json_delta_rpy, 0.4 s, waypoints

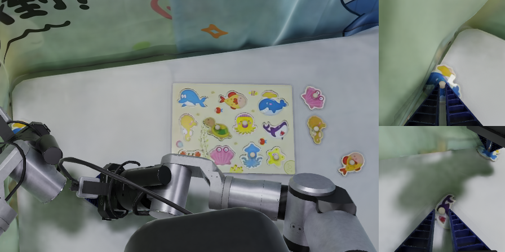R 281 202 20, 14 75 -64, 98 -18 0, 25. L 445 345 18, 53 32 -78, 50 -86 0, 11. Camera 123 -13 1134, 24 -4 -97, -15 -99 0

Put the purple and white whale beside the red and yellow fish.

{"right": {"position": {"x": -0.4, "y": 0.7, "z": -5.2}, "rotation": {"roll": 0.2, "pitch": 0.5, "yaw": 0.5}, "grip": 0.00}, "left": {"position": {"x": -0.1, "y": 0.2, "z": -0.1}, "rotation": {"roll": 0.0, "pitch": 0.0, "yaw": -0.1}, "grip": 0.00}}
